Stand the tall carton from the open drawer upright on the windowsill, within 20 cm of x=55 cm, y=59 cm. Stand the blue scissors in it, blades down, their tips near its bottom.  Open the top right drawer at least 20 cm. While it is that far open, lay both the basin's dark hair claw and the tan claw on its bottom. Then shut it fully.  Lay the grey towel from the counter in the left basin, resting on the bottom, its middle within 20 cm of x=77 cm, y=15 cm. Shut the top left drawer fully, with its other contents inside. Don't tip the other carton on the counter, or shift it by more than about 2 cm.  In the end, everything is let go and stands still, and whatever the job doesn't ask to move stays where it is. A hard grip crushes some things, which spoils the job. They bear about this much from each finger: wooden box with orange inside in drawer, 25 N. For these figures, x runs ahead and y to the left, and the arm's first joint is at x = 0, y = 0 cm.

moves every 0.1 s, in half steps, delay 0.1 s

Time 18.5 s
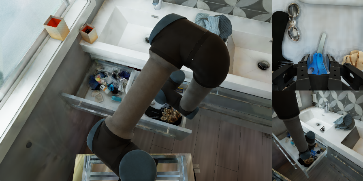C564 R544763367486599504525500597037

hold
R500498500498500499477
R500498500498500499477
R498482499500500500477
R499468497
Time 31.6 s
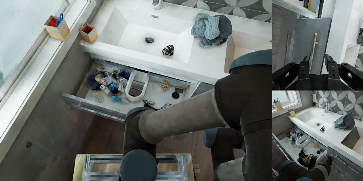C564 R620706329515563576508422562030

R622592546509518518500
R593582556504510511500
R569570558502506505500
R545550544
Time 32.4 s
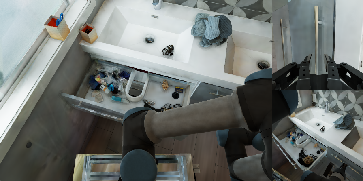C564 R637719337516561577520421558028

R501504503
hold
hold
hold
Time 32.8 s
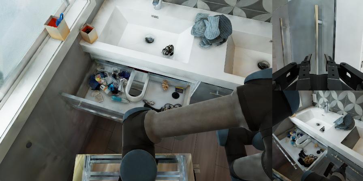C564 R637720338516562577519421559028

hold
R502514514
R506528529
R509544546
R512556562
R512556562
R512550557
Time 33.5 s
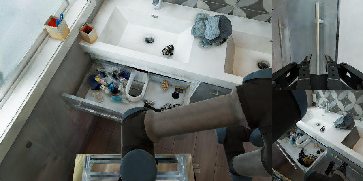C564 R638726344516562577519421559028

R507536541
R505522527
R502512514502500501487
R501504507502500501487
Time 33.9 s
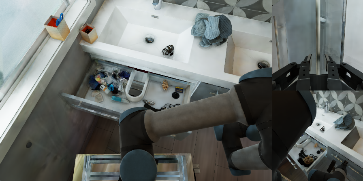C564 R639730348516562577519421559028

R498502495502500501487
R495500487
R491500473
R486500460
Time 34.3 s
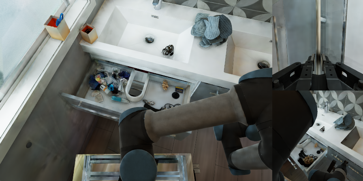C564 R639730348516561577519421558015

R478498431
R469498405
R458498373
R449498348
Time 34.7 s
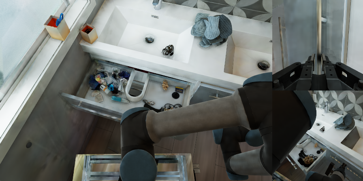C564 R637730340516561578519421558015

R444498332
R441498324
R441498320
R439498319
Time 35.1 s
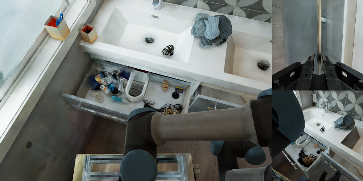C564 R630730320516561578519421558015

R442498327
R445496335
R454496362
R461496388
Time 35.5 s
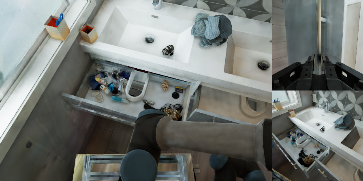C564 R624730300516561578519421558015

R472498424
R483498454
R490498475
R494498486
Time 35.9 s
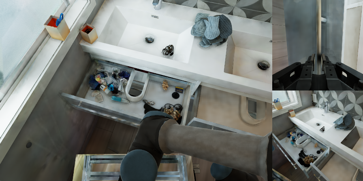C564 R621730292516561578519421558015

R495498491
R496498494
R497498496
R497498496
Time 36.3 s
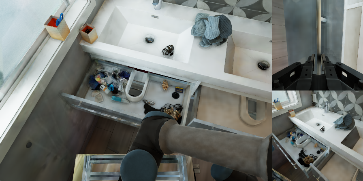C564 R621730291516561578519421558015

R497498496
R497496496498500499514
R497496496498500499514
R494484481498500499514
R492474467500500500514
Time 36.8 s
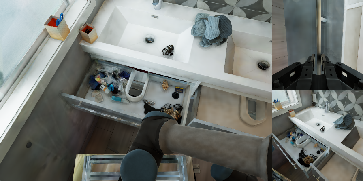C564 R621730291516561578519421558027

R483452458495496497500
R477436456489494495500
R465422481475486488505
R456412508462478482505
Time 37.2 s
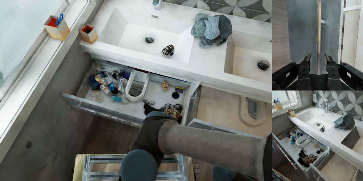C564 R619724286515563576517423561029

R441398544447466472511
R427386571433456465511
R403396604432444458511
R384408628434436452511
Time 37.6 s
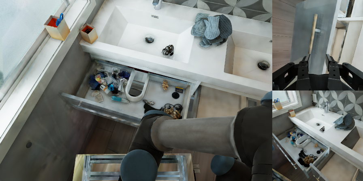C564 R611712292513578562498438578039

R364440647445428453509
R350468661457424455508
R343492668467420457507
R337508674475418461506
